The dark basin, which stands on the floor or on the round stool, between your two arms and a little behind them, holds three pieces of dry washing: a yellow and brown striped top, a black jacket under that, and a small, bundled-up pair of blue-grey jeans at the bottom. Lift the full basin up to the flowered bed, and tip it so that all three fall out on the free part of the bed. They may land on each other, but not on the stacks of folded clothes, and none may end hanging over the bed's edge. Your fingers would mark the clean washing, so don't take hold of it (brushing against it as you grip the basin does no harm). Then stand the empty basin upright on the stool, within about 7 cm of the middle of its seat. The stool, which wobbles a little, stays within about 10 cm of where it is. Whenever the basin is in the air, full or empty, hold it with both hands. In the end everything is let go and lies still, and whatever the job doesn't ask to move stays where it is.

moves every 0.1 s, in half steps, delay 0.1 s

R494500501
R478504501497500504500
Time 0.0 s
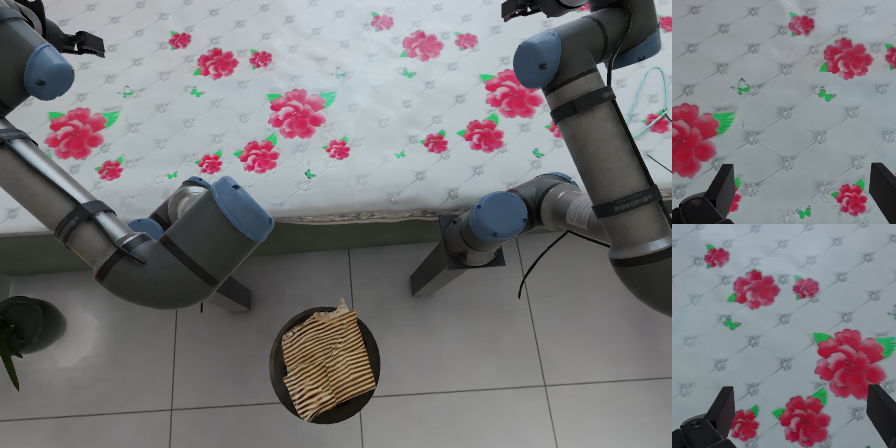C572 R594673426496587550599499510087 L355677404496588546599499510088

R451508501497498508500
R425512500494496511500
R400514496492496515500
R376518489488496516500
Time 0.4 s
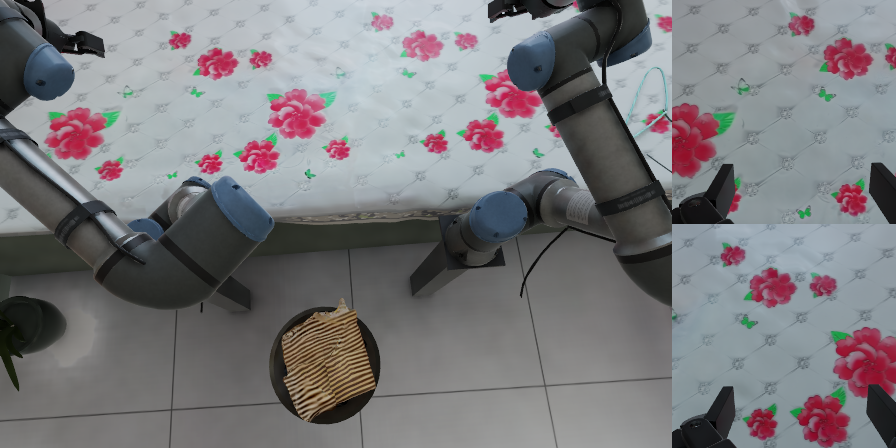C572 R584674426491587548599504511087 L355677404496588546599499510088

R358520479483494518500
R341522464481494518500
R331524449479494519500
R324526428476494517500
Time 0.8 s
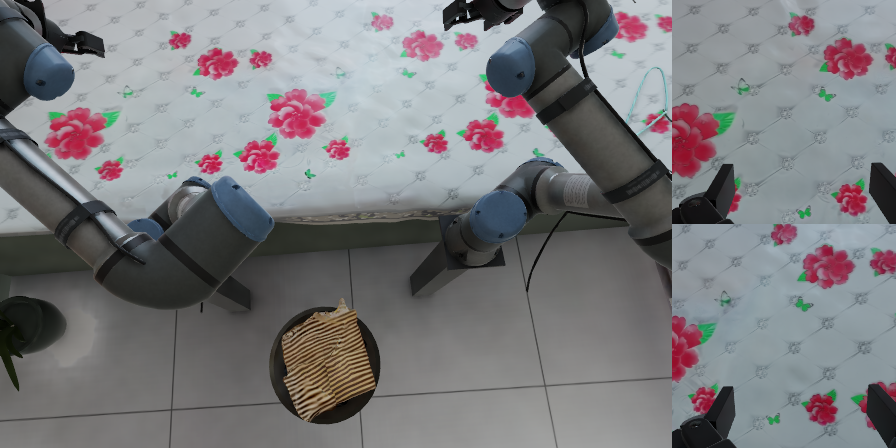C572 R558678422479590538598517514087 L355677404496588546599499510088

R323528407474494517500
R324528385470494512500
R333528366468496510500
R343530345467496504500
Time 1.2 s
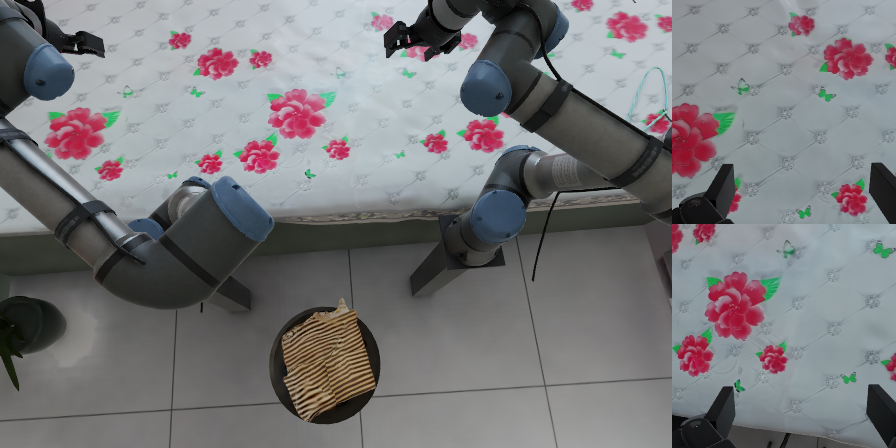C572 R526684404469593521595528513087 L355677404496588546599499510088

R360528328468496500500
R378528314468496496500
R399528307469498494500
R422526302473498490500
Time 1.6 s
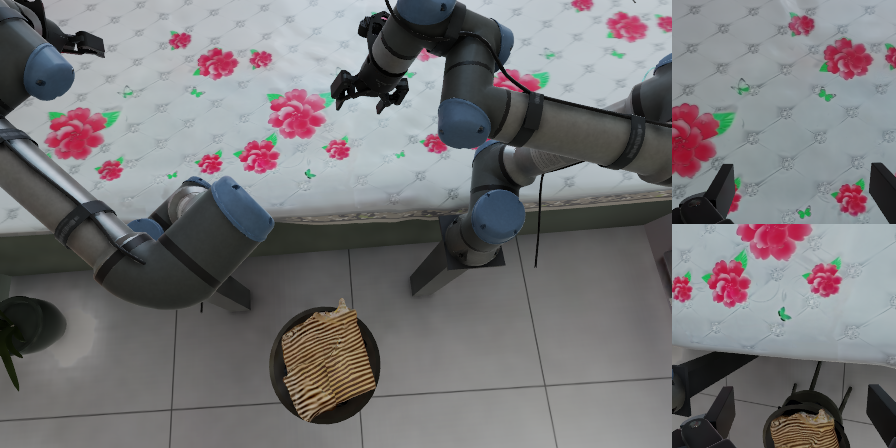C572 R501689372469595501595530509087 L355677404496588546599499510088

R444526301476498487500
R464524305478498483500
R483524316480498481500
R499520330484498482500
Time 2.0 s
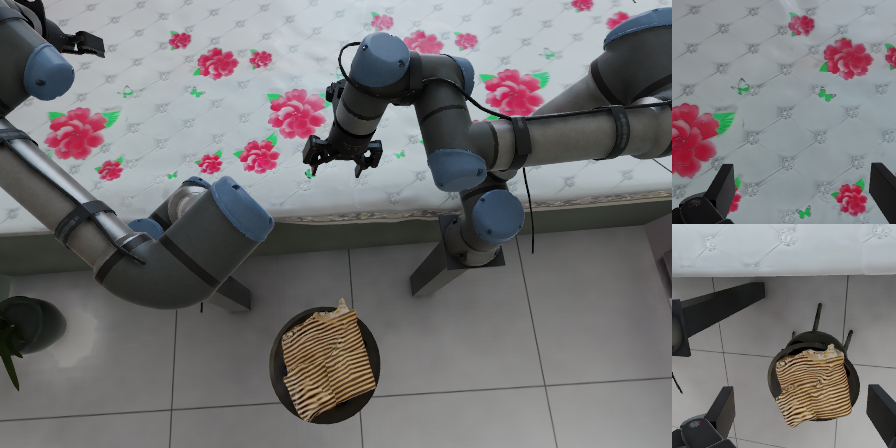C572 R491694336478596485597523506087 L355677404496588546599499510088

R511518346488500484500
R519514363490500485500
R522514386494500485500
R523510408496500487500
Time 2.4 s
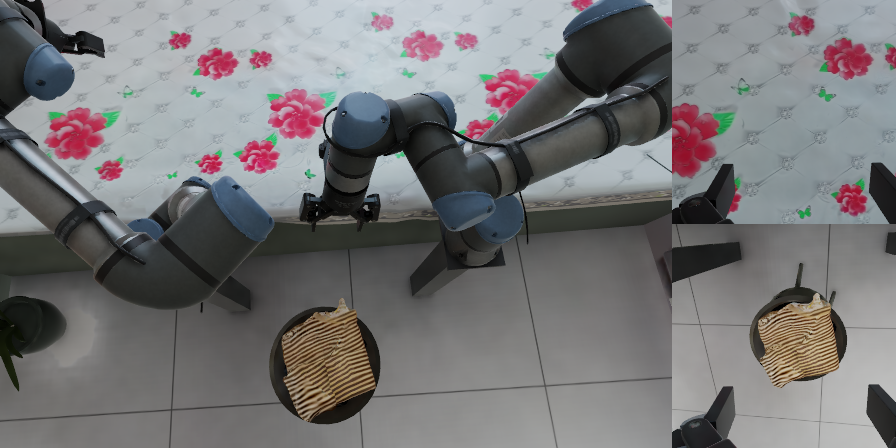C572 R493697309488597478599513505087 L355677404496588546599499510088

R519506434497500492500
R514504459
R504502482
R501502496
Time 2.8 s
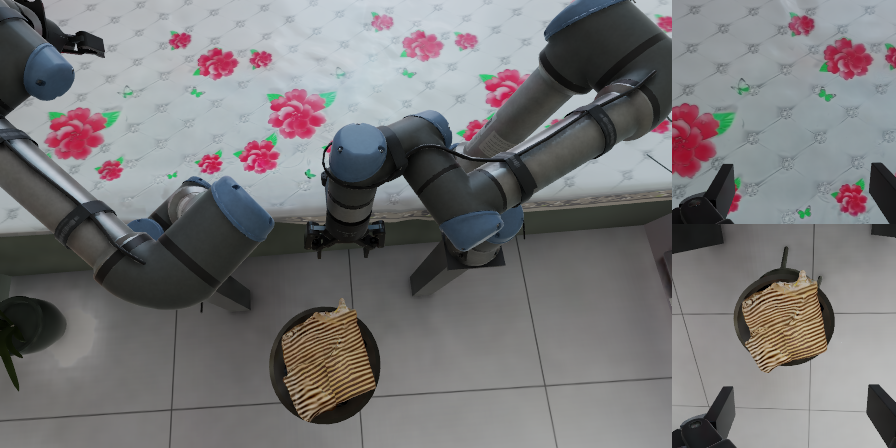C572 R496698297493597476600508505087 L355677404496588546599499510088

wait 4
R497504494500500498500
R491520479505502495500
R484546455509506491500
R477574428516508488500
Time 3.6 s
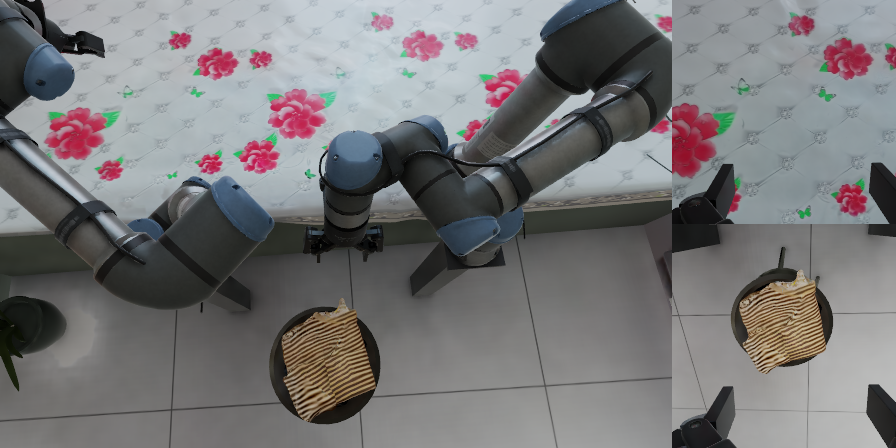C572 R494702294496598479600505504087 L355677404496588546599499510088

R476600406520510487500
R483626387526510485500
R495646374532512488500
R510668364536514491500
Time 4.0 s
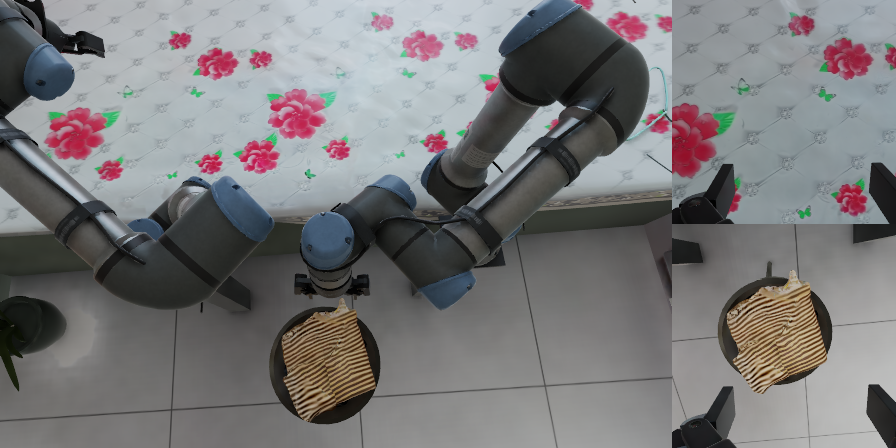C572 R491720277502600491600498498087 L355677404496588546599499510088

R529684361539514497500
R549696363542514502500
R570704372543512510500
R586708387542510516500
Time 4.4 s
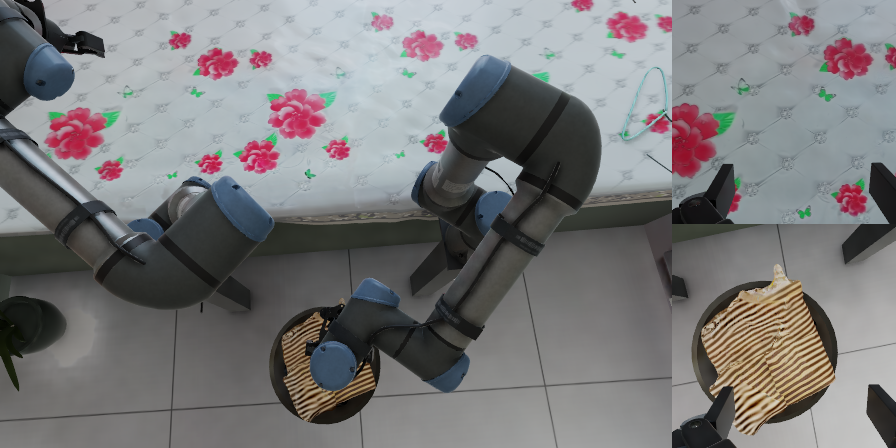C572 R497753252504599516599498489087 L355677404496588546599499510088

R598706404539506523500
R607702428538504529500
R608690450534502535500
R603676472527500536500
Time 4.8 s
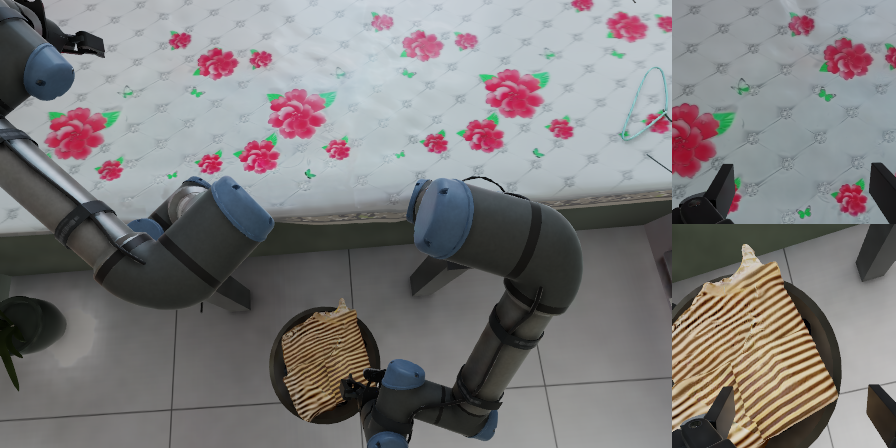C572 R515791236490591540598517486087 L355677404496588546599499510088

R595660487521498535500
R583638501516496534500
R569616509512496532500
R553592513506496527500
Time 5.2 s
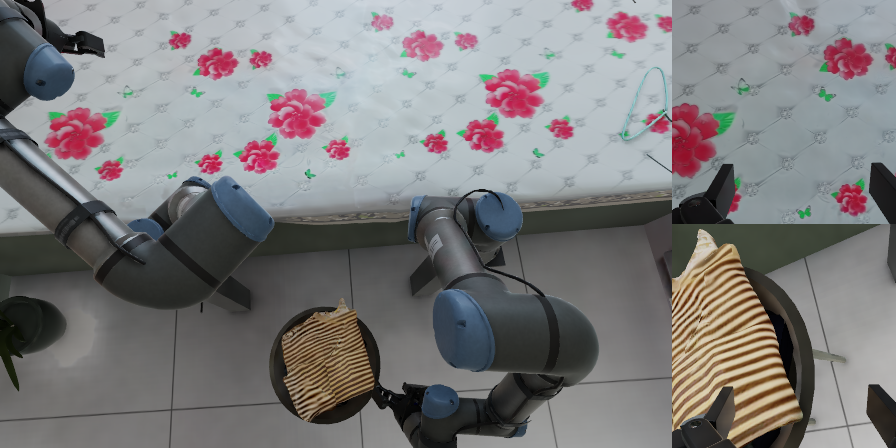C572 R531819233470581551591540491087 L355677404496588546599499510088

R537566513505496521500
R523540509502496512500
R509516505501498506500
R504504501
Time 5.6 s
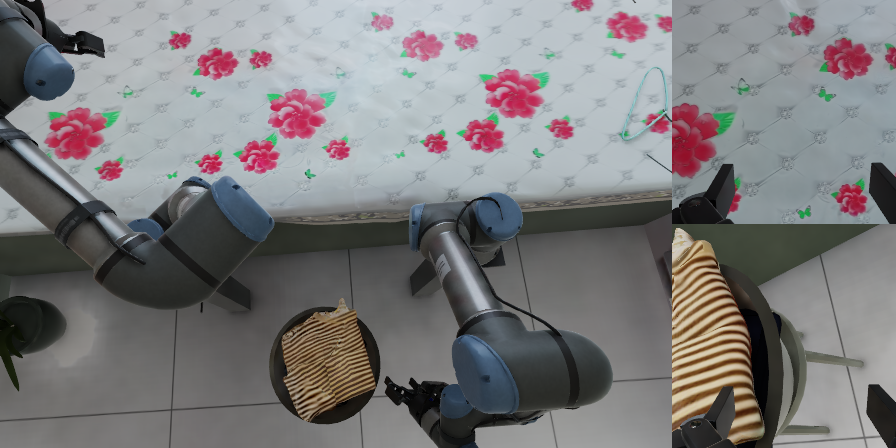C572 R538830235460575552586550494087 L355677404496588546599499510088

hold
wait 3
L506502503
L519504509499500496500
L542510518497502490500
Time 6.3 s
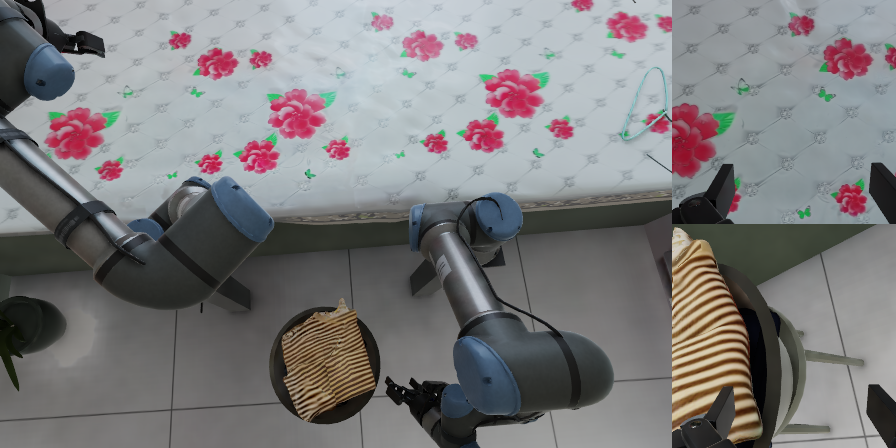C572 R538830235459575552586551494087 L356677404496588546599499510088

L567518527494504483500
L590522532493504479500
L614528534487504474500
L635532530483504474500
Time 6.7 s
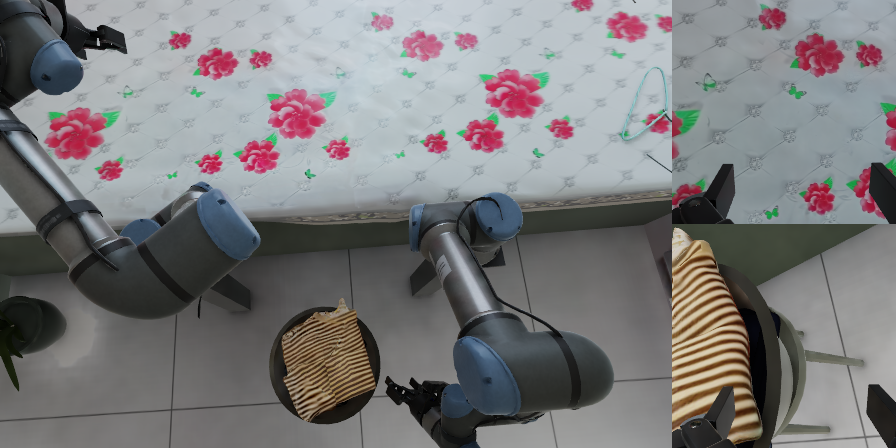C572 R538830235459575552586551494087 L368681409507590543599488509087

L656536523479506473500
L672540511475506474500
L688544497471506474500
L701548479467506477500
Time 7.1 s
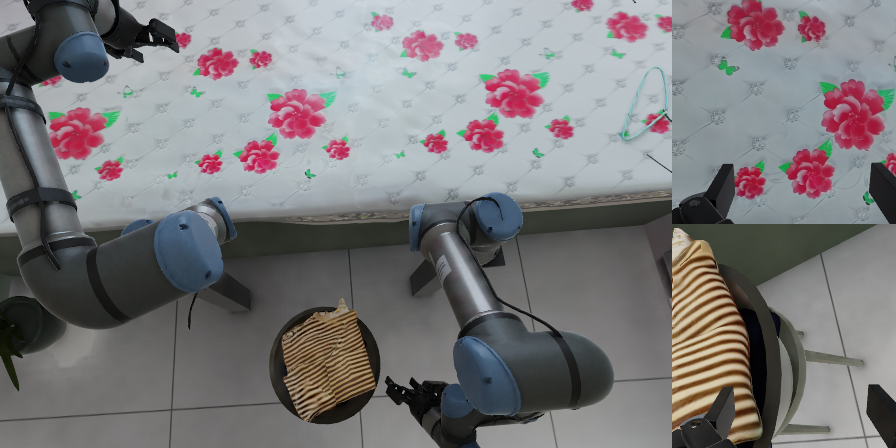C572 R538830235459575552586551494087 L397688412524592530596473508087

L708550458462506483500
L709550436459506488500
L706552413458504494500
L696554391460504499500
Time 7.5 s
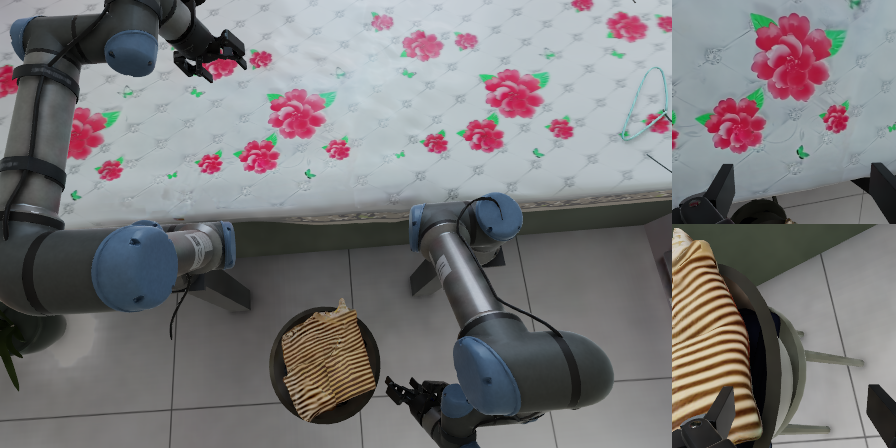C572 R538830235459575552586551494087 L435697404534594506593465513087

L683556373461504505500
L666554361462506511500
L649552353466504516500
L627548350469504518500
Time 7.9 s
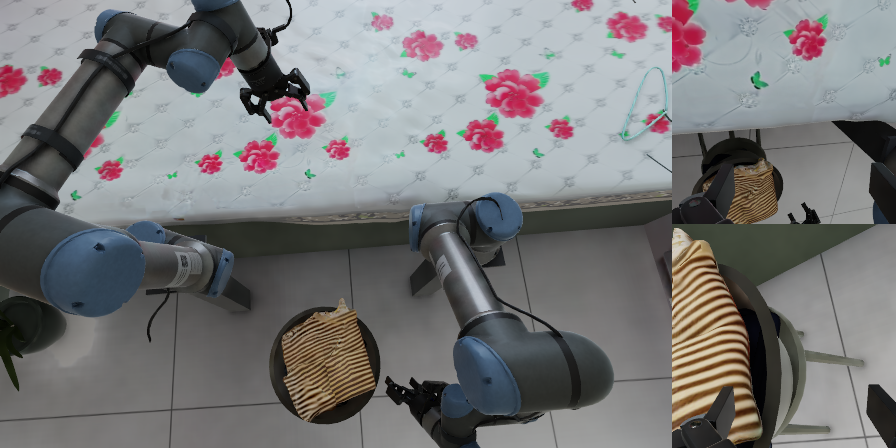C572 R538830235459575552586551494087 L468707380531593482595473518087

L605546353473504519500
L584540360479504519500
L565534376483504518500
L549528396488502516500
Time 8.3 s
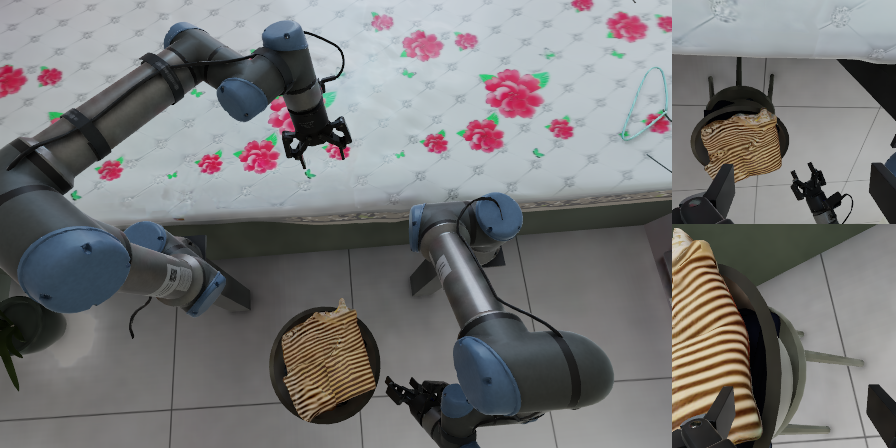C572 R538830235459575552586551494087 L487715354519592466597487519087

L533520424490502513500
L519512452495502507500
L507504479
L503502494
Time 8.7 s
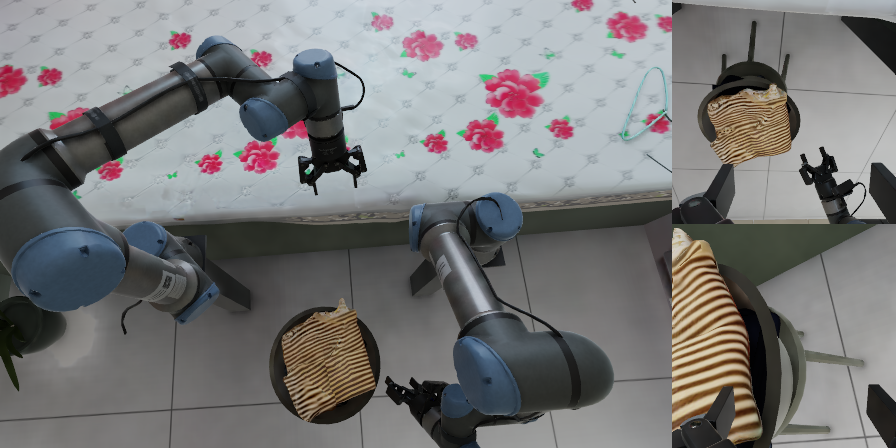C572 R538830235459575552586551494087 L492719341512591461598495518087

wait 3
L503506496
L508520485501500504500
L514540468505502509500
L521562448506502513500
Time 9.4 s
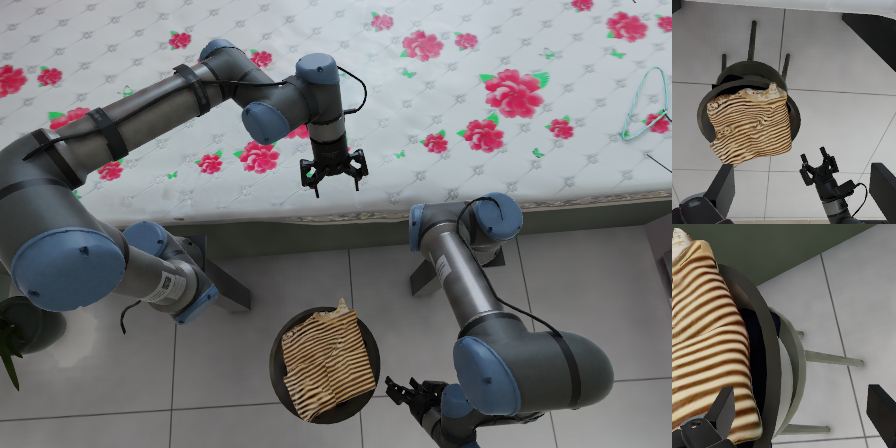C572 R538830235459575552586551494087 L493721339510592461598496518087

L526582429510504515500
L529600409512504518500
L525616390516506518500
L517628373518504517500
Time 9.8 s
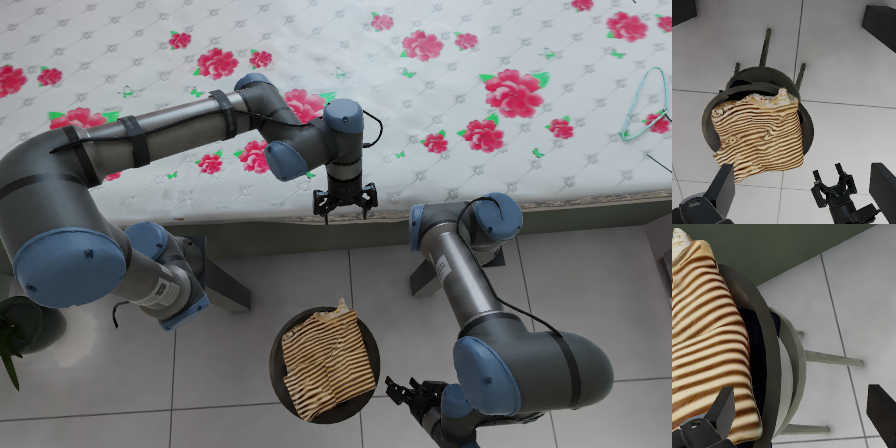C572 R538830235459575552586551494087 L498736325500595468599505515087

L506638355522504517500
L491642343526504514500
L474646335529504512500
L452646330531504506500
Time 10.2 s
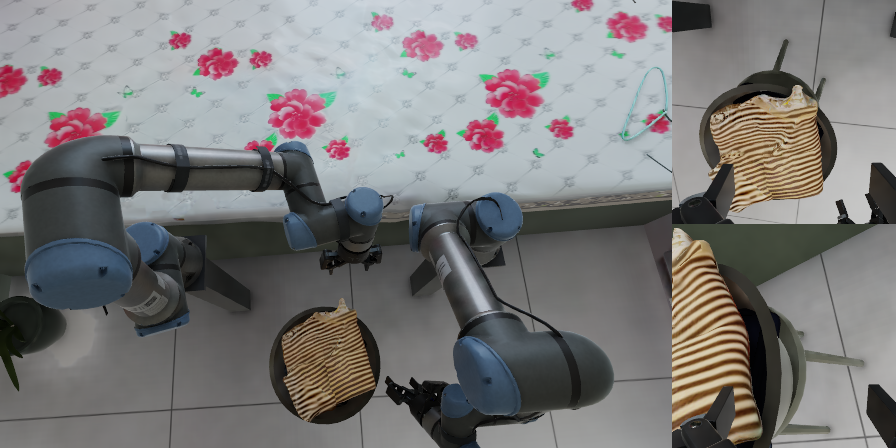C572 R538830235459575552586551494087 L499761299490598482598512514087

L432644329532504502500
L411636335533504496500
L394628346530502490500
L377616362528502486500
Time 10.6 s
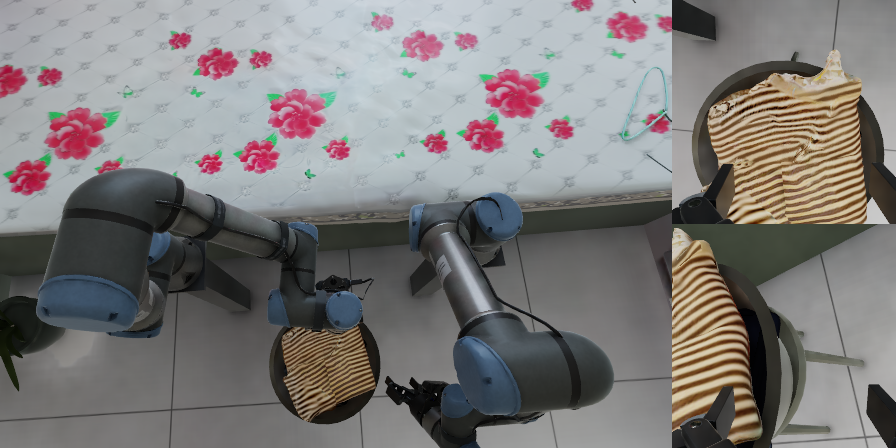C572 R538830235459575552586551494087 L486787268490599502599510514087

L365604381525502481500
L360592398523502479500
L358580418517502476500
L363566437513502476500
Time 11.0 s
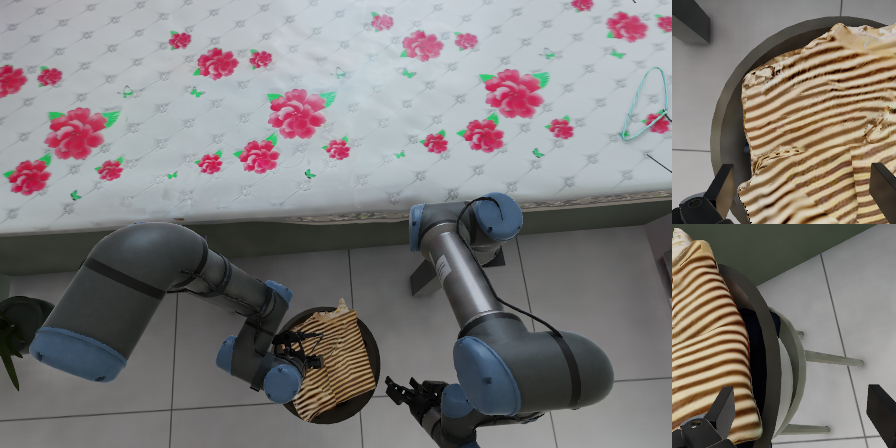C572 R538830235459575552586551494087 L462806246502598518599495514087

L371552456509502475500
L383540470507502477500
L396532482503502478500
L413522490501502480500
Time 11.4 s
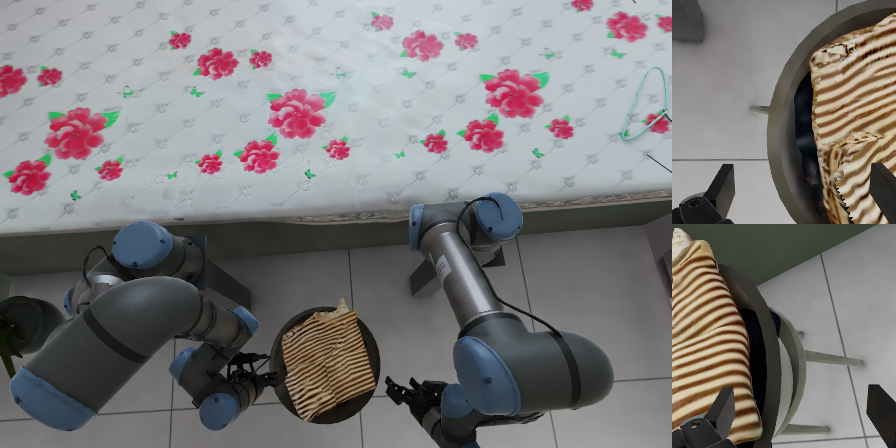C572 R538830235459575552586551494087 L438815238518596523597479512087

L432516497500502484500
L452510499500502488500
L472506500499500494500
L486502500
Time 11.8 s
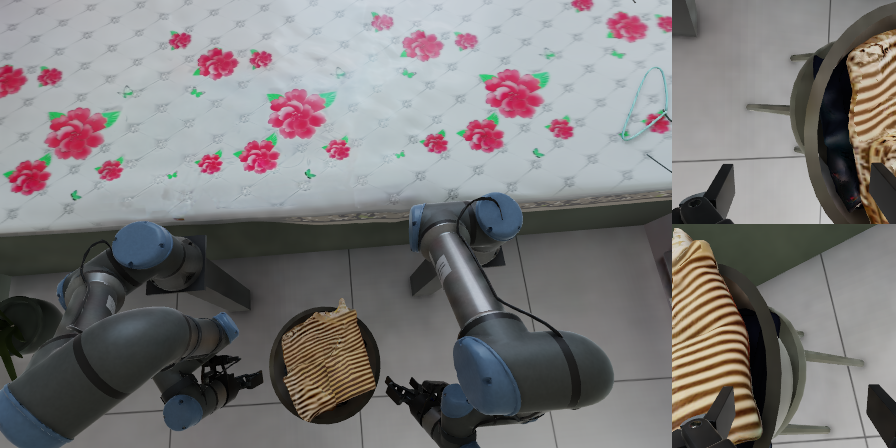C572 R538830235459575552586551494087 L427818237527594523595470511087

hold
hold
hold
hold
R495506503500500500460 L508510503502500500460
